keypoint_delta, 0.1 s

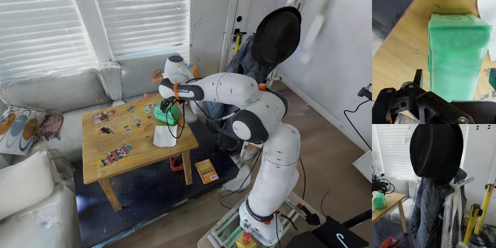R -108 770 829, -18 98 10, -45 1 -89, 87. Camera 1400, 0 74 67, 100 0 0

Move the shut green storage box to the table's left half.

R502538497500500499499499500
